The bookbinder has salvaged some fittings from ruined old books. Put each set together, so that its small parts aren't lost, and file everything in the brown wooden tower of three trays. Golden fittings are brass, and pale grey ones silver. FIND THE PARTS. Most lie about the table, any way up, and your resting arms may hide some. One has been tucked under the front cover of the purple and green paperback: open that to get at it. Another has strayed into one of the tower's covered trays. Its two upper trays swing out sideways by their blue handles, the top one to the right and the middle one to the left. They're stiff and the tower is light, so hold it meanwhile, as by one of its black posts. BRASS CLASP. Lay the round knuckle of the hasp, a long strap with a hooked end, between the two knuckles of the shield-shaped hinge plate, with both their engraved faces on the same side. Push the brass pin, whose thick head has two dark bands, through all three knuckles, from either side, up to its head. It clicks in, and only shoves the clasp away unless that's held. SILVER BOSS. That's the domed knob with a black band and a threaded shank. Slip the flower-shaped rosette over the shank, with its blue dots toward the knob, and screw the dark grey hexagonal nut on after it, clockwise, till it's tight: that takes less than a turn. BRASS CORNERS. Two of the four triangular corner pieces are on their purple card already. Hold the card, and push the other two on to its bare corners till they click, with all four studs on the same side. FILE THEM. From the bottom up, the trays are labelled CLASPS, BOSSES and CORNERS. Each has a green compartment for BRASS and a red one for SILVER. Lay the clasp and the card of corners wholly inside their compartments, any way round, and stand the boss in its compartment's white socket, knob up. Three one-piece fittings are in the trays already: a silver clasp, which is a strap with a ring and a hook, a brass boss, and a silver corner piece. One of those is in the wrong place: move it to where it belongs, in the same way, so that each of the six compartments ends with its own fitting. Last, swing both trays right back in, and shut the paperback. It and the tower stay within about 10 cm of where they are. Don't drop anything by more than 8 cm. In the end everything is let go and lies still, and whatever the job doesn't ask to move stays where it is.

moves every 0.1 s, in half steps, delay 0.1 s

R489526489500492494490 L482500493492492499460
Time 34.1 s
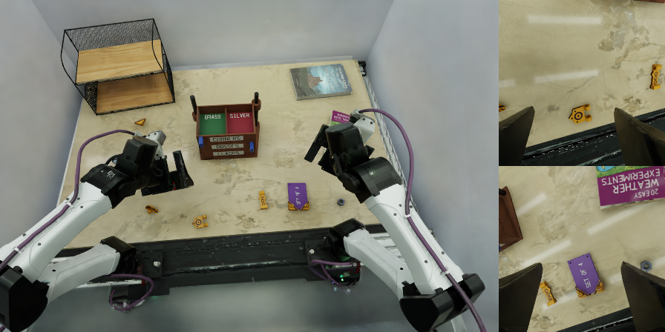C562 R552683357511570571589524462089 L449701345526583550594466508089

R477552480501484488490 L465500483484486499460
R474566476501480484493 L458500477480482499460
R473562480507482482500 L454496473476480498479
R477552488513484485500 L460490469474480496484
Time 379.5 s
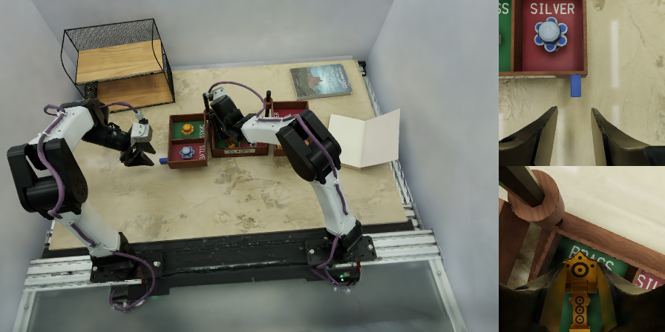C562 R472723408470568567591498542035 L429704363576565507511497401038

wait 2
R500498502500500500514
R500498502502500500509
R500498502502500500508
hold
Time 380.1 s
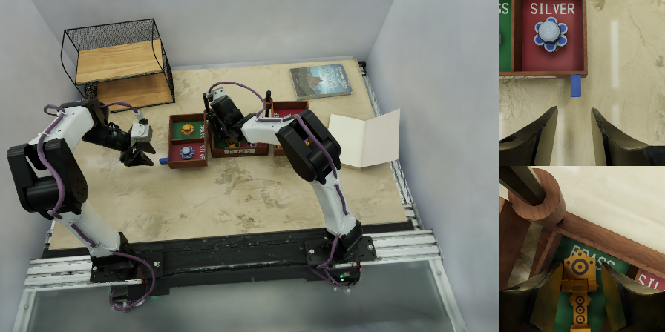C562 R471722408469567567591499542044 L429704363576565507511497401038

hold
R504502498
R504502498
R502474498
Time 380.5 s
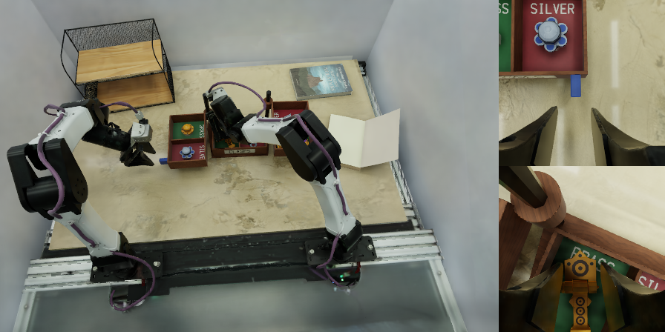C562 R472723408469567567590498543043 L429704363576565507511497401038

R502444500
R510416497500498500500
R519386493502494502500
R539352489504484504500
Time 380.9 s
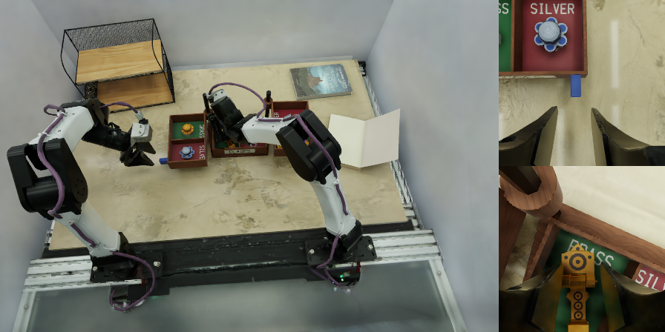C562 R474723406471571565590497544043 L429704363576565507511497401038

R557334484508476507500
R549370486506478506500
R565394467502472502500
R574420449496464498500
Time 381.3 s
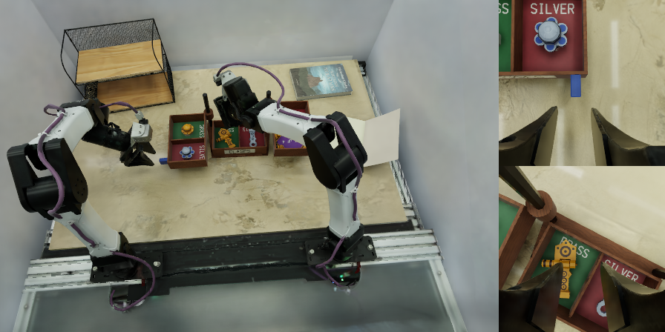C562 R481699407463564567587498550043 L429704363576565507511497401038

R583440436492458493500
R587432440494460498500
R574430445498460500500
R570448441498458500500
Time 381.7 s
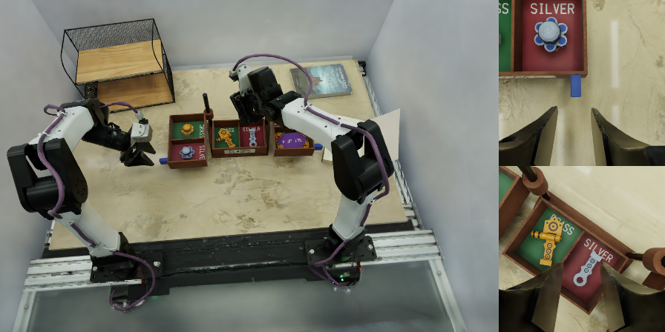C562 R494691401454566560578498562043 L429704363576565507511497401038

R571464435496456500500
R573474433494456500500
R575478433494456500500
R573480431496454502500
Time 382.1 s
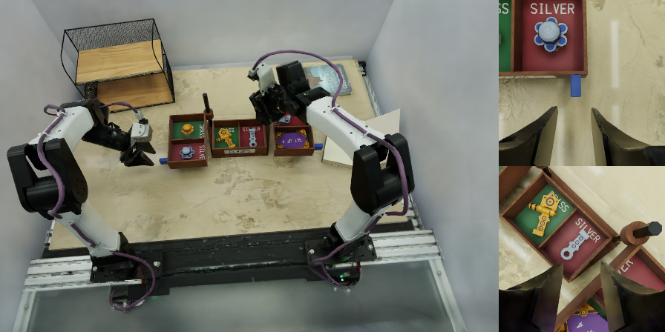C562 R507687396446567551568498574043 L429704363576565507511497401038

R573486427496452502500
R547490437496460502500
R545492435496462504500
R547492431494460504500
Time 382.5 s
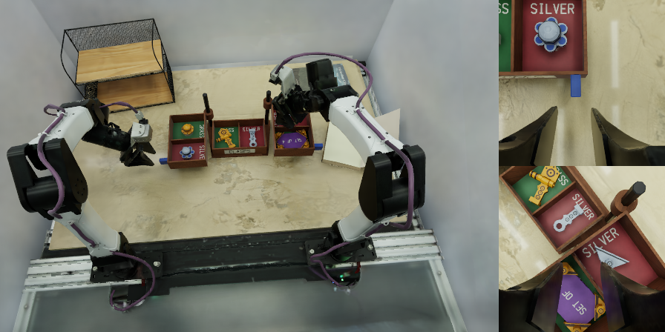C562 R519686391440567543556497583043 L429704363576565507511497401038

R564492426494458506500
R553488438496468506500
R547482437498466506500
R543474435499464508500
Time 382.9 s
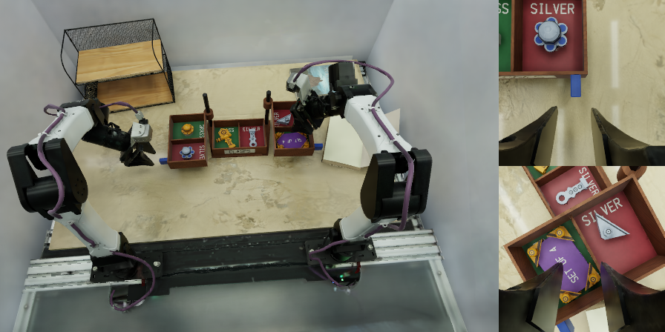C562 R530689385436569534546499589043 L429704363576565507511497401038

R557470432499464508500
R546468447499472510500
R542472445497470510494
R534482442493470512494
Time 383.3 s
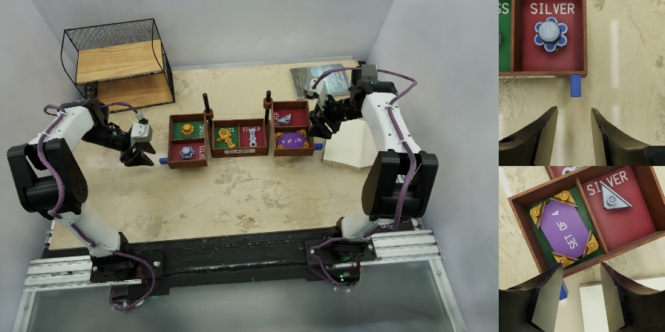C562 R541687379433569529536496593042 L429704363576565507511497401038

R540486441491472511495
R538484445493478512500
R520490451493480512500
R501496460495482514500
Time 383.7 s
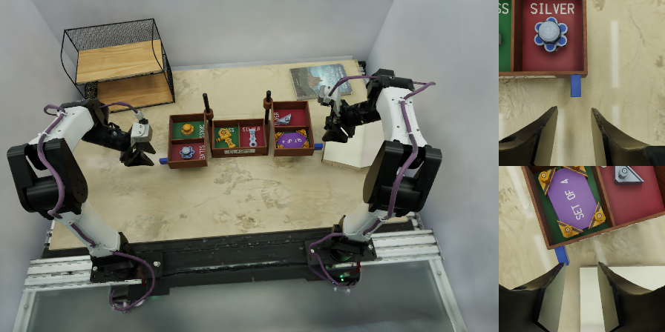C562 R550688374432570522527496596037 L429704363576565507511497401038

R494500468495486514500
R492502471493490514500
R492502471491494513500
R488504471489496515500
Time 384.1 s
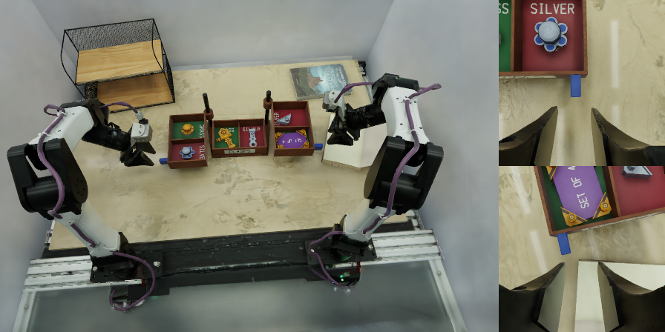C562 R553690373431569520521493597037 L429704363576565507511497401038

R488508469487498515500
R488508469487498515500
R488506471487498515500
R486500473487500515500
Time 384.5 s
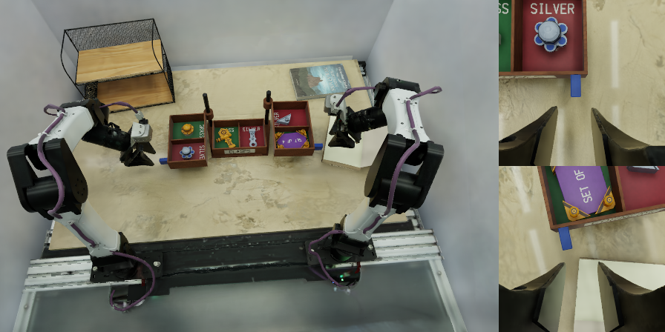C562 R554693372430569519520493598037 L429704363576565507511497401038

R484496475487500515500
R482492475487500515500
R480492474487500515500
R480492474487502515500
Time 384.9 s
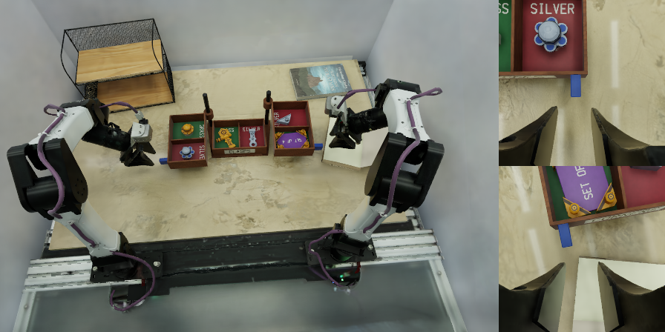C562 R554693372430569519519493598037 L429704363576565507511497401038

R480490474485502515500
R482492475487502513500
R485492479489502511500
R491494485491502507500
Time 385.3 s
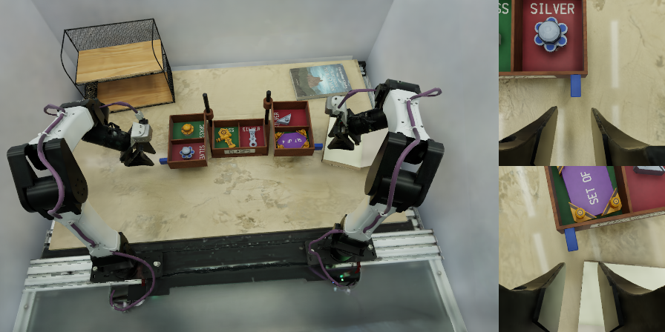C562 R553692370427566516520497598037 L429704363576565507511497401038

R495496490494502504500
R498498496
R500500500
hold
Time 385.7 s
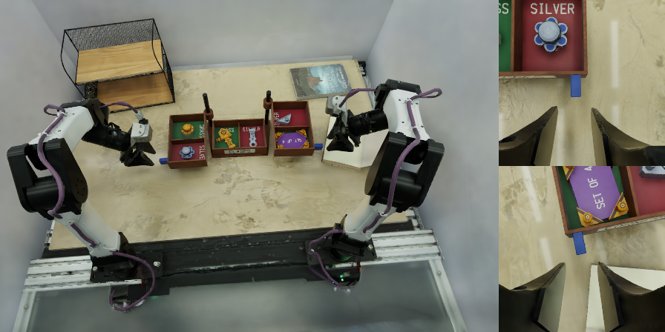C562 R552692369426565515520500598037 L429704363576565507511497401038

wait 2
R490510503 L512508499
R480518505 L524518498500496500500
R471524506 L530524498
R469520510 L534524500
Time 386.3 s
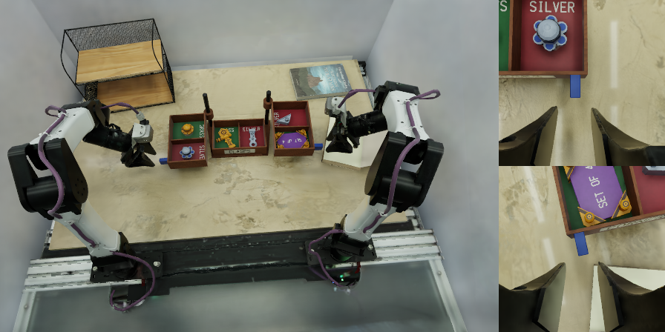C562 R550694368426565513521504598037 L431707362576565506513494401038

R475512514508500497500 L529510510508498501500
R485504515512500497500 L519500513510498501500
R487498515512500497500 L515496511510498501500
R487498515512500497500 L517494511510498501500
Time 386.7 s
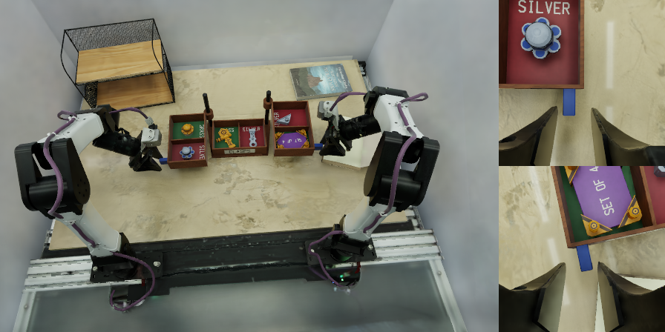C562 R548698368426566513521505598037 L434711362576565506514494401038

R483498513512500497500 L520496507510500501500
R481500511510498499500 L522498508508500501500
R481498513512498499500 L520496507508500501500
R487494513512498499500 L516494507508500501500
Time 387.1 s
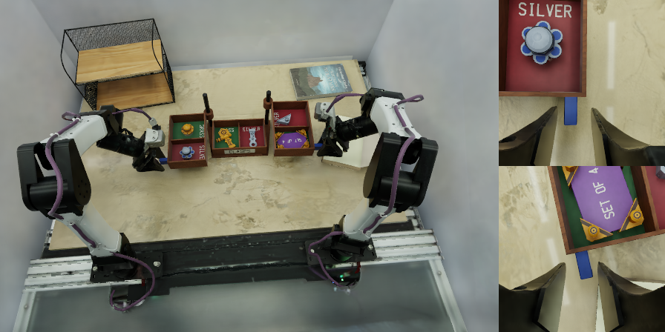C562 R546699368426566513522505598037 L436712363575565507514494401038

R489492511512500499500 L512492505508500499500
R493490510510500499500 L508488505508500499500
R493488510510498499500 L506488504508502499500
R493488510510498499500 L506486504508502499500
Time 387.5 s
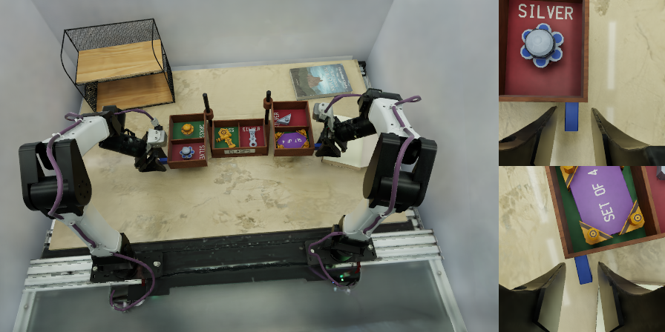C562 R545700369426566513522505597037 L436713363575565507515494401038

R493488510512498499500 L506486504508502499500
R493488508510498499500 L506486504508502499500
R496490506508498499500 L506488502506502498500
L506494500
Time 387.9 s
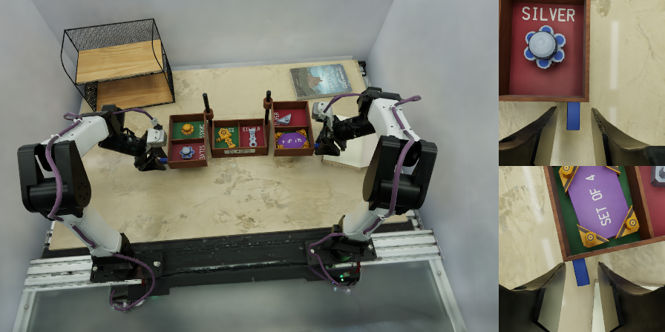C562 R544698370426566516521500598037 L437711363575565509514497401038

L506500498
L504502498
hold
hold
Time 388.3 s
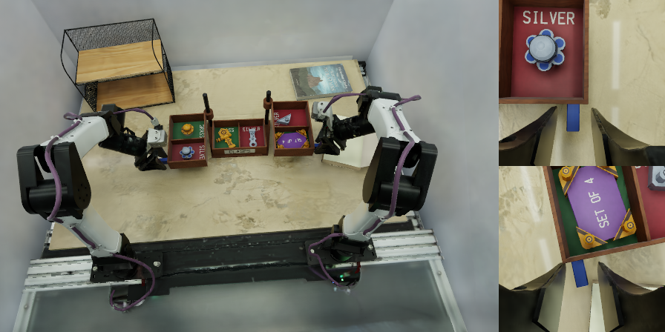C562 R544698370426566516521500598037 L437711363575565509514497401038

hold
hold
hold
hold
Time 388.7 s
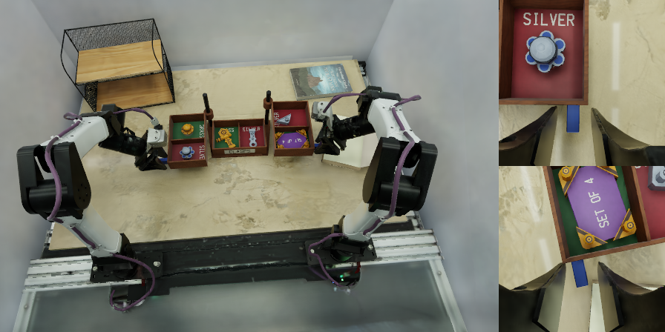C562 R544698370426566516521500598037 L437711363576565509514497401038

hold
R500502498498500500463 L500502500500500502463
R500502498498500500463 L500502500500500502463
R502502500498500500476 L498502500500500502475
R502502500498500500485 L498502500498498502490
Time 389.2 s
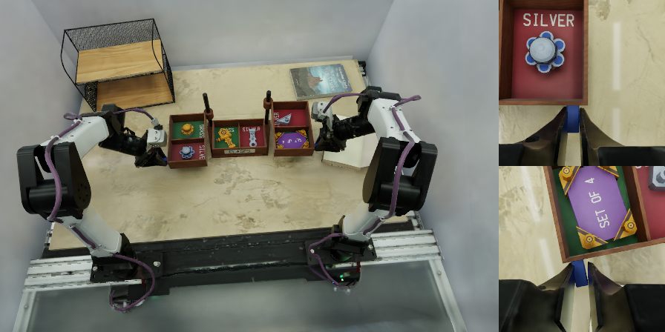C562 R544698370426566516521500598016 L437711363576565509513498401012

R502502500498500500485 L498502500498498502489
R502502500498500500485 L498502500498498502489
R477500484500512502490 L502498500498498500490
R452496470500524504490 L504496502500500498490
R429496457500534504490 L504496502
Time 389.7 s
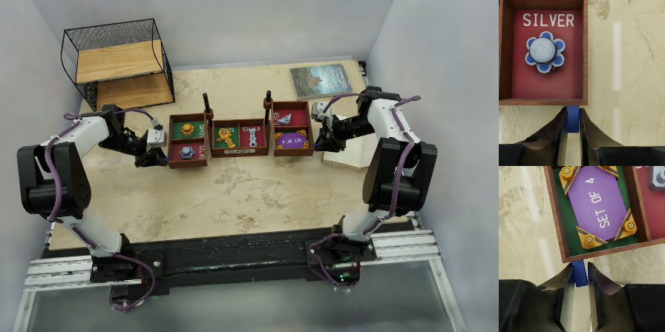C562 R542698368427565519524499597016 L437711363576565509513498401012

R419496456498540504490 L506494502500500496490
R422494466496546504486 L506494502498502496490
R426494477494552504488 L506494500498502494490
R427494485494556504488 L504494500498502494490
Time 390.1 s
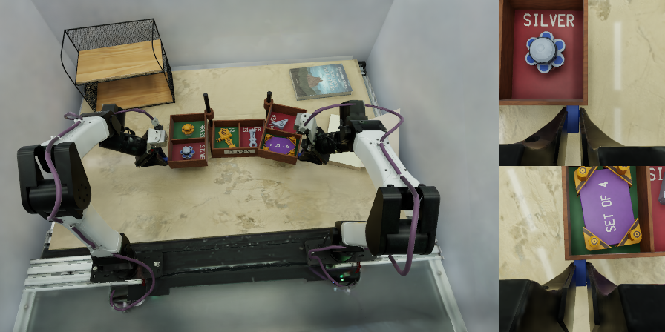C562 R528698360429565529535498593012 L438711363576565509512499401012

R426494493496558504489 L504492502496502494490
R424492500498560504490 L502494502496502496490
R421492504500560506490 L502494502496502496490
R421492510500560506490 L502494504
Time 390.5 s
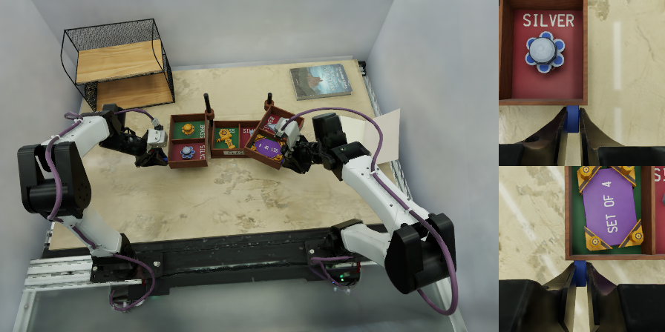C562 R516698357438567541555499584012 L437711363576565508511499401012

R419492514501558508490 L502494504
R418494520501556508490 L502494504
R416494524501556508490 L500494504498502496490
R416494528501554508490 L500494502
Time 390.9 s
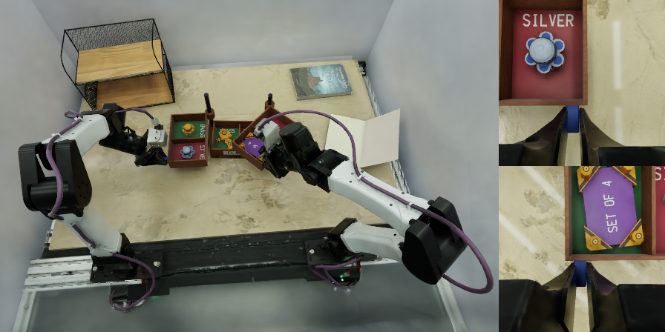C562 R503698358450567554572499569012 L437711364576565507510499401012

R416494530501554508490 L500494502
R415496532501552508490 L500494500
R415496534501550508490 L500494500
R417498538504548506490 L500494500498502496490
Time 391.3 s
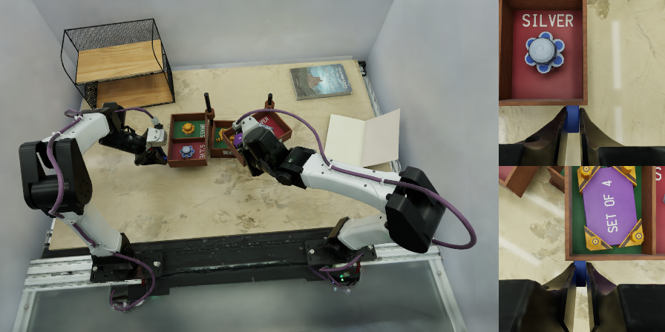C562 R491698362464567564587499550012 L437711364576565506510499400012

R417498540502546506490 L500492502
R419500542502544506490 L502492502
R419502544502542506490 L504492500498502494490
R421502544502540506490 L504492500500502494490
